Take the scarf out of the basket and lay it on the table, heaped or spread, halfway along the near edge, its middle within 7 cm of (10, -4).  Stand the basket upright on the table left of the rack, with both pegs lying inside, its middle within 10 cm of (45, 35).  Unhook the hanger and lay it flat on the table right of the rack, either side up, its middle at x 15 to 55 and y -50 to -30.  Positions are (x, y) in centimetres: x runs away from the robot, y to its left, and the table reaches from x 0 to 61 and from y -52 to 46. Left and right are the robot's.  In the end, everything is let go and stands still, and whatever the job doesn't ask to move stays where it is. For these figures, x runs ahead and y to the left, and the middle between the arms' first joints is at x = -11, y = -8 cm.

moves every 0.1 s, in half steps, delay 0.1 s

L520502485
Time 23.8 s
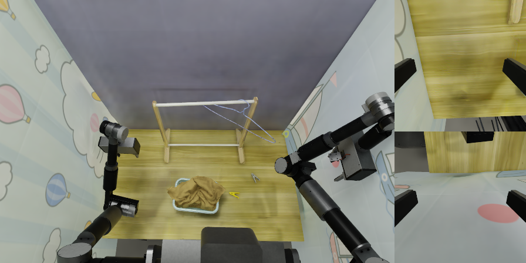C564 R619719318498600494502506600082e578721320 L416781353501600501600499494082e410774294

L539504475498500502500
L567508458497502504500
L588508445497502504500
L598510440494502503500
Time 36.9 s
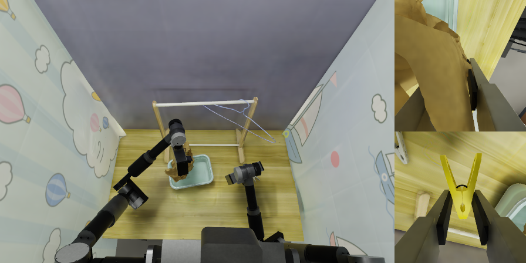C564 R546802335491597521409500459017e564778248 L480781331501595468527469409013e421760311

hold
hold
hold
hold
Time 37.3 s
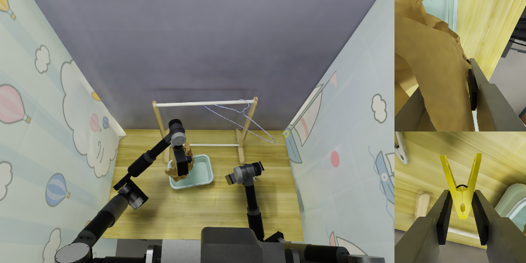C564 R546802335491597521409500460017e564778248 L480781331501595468527469409012e421760311

hold
hold
hold
hold
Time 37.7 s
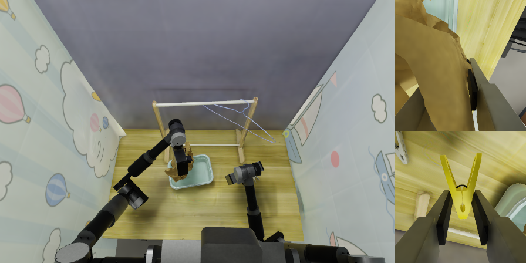C564 R546802335491597521409500460017e564778248 L480781331501595468527469409012e421760311

hold
hold
hold
hold
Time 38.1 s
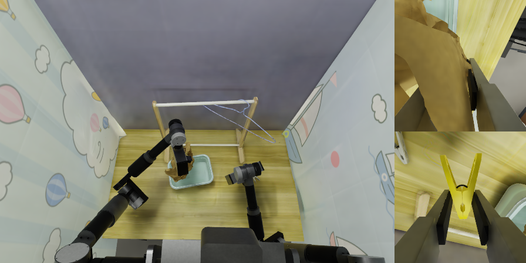C564 R546802335491597521409500460017e564778248 L480781331501595468527469409012e421759311

hold
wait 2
L506472499
L512442501502502500490
L519420504504504500490
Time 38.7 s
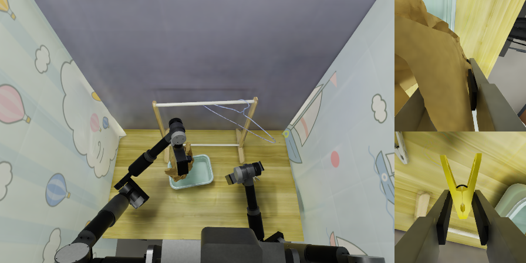C564 R546802335491597521409500460017e564778248 L480777331500595468527469409012e423758312

L521408504
L536414482e530444535
L548424460504502498490e526448529
L558460433503502494490
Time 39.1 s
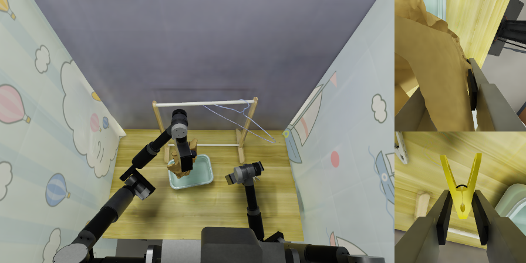C564 R546802335491597521409500460017e564778248 L486759328501595469526470408012e431749318

L572488409501500488490
L573500399499500488490e526514485
L575504398497500488490e517506494
L567520405499500490490
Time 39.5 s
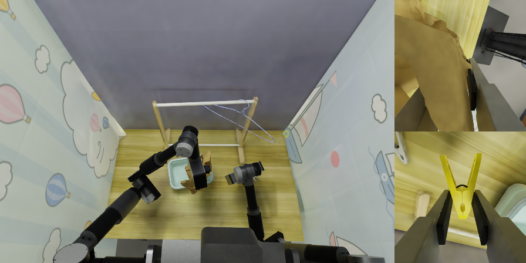C564 R546802335491597521409500460017e564778248 L503755307509595469524468408012e439751315

L569534405499500490490
L562558412499500488490e506542467
L553580421499500488490e486552463
L507594441495502505490
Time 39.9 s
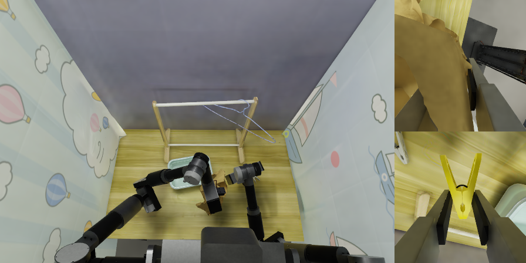C564 R546802335491597521409500460017e564778248 L518767288519593469522466409012e440758309

L470596451488506516490
L442588471486506522490
L423580483487506526490e467548458
L426576489489504524490e470550449
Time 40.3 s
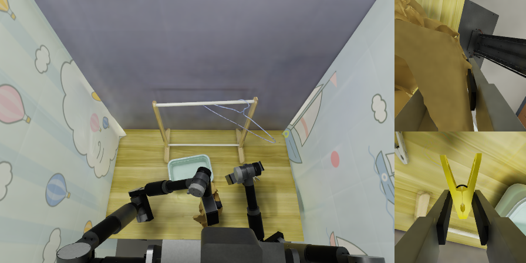C564 R546802335491597521409500460017e564778248 L506786281503592461523461411012e434768302

L436572485488502520490
L446566490493502509490
L455562491e461546442
L500500500500500500490
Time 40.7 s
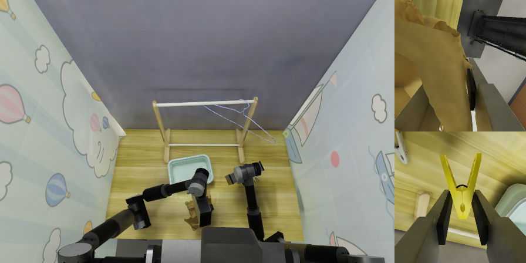C564 R546802335491597521409500460017e564778248 L501791279498590456522458412011e431773297

L500500500500500500490
L496508497498504496490
hold
hold
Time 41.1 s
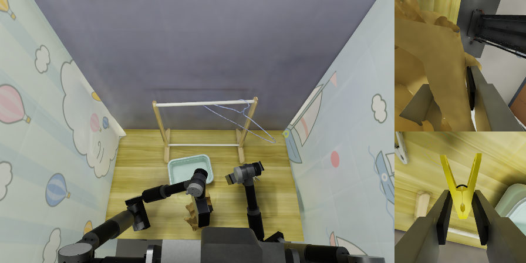C564 R546802335491597521409500460017e564778248 L501792279498590456521458412010e431774296

hold
hold
hold
hold
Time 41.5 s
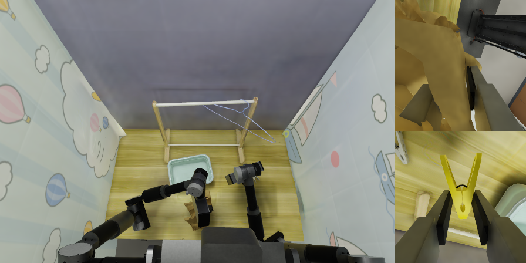C564 R546802335491597521409500460017e564778248 L501792279498590456521458412010e430774296

L479504496
L459506495
L453510496500498502490e480528466
L453512496500498504490e485532456
